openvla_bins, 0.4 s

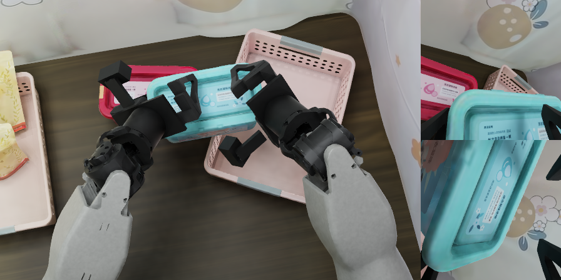R 66 -80 1074, -42 -44 80, -51 -62 -60, 89. L -64 -79 1088, 32 -60 73, 79 -26 -56, 90. Camera 1257, 0 -28 -96

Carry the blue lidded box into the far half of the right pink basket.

162 115 133 130 135 153 252 161 109 134 123 136 143 253
